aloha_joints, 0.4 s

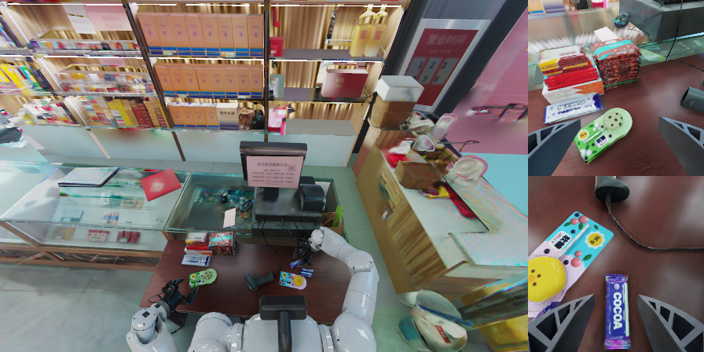R joints -15 -57 -30 -55 38 -22 58, 428 -148 38, -22 50 -84, 92 40 0, 42. L joints 123 -80 -154 -121 2 29 -84, 249 412 216, 75 -31 -59, -37 -93 1, 90. Camera -67 49 1290, 70 0 -72, 0 -100 0
[2.143, -1.401, -2.684, -2.116, 0.035, 0.513, -1.458, 1.00, -0.265, -0.987, -0.519, -0.956, 0.661, -0.379, 1.010, 0.47]

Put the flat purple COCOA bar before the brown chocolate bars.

[2.143, -1.401, -2.684, -2.116, 0.035, 0.513, -1.458, 1.00, -0.325, -1.041, -0.519, -0.848, 0.665, -0.427, 1.004, 0.46]
